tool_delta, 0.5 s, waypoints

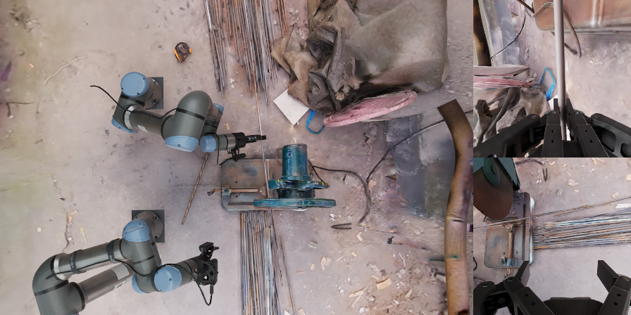R -124 1464 -368, 45 89 -2, -2 -1 -100, 87. L 69 1871 129, 86 50 12, -49 87 -7, 9. Camera 2009, -3 100 2, 100 3 0

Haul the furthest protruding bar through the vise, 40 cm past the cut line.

R500500500500500500501 L519501502490500500491
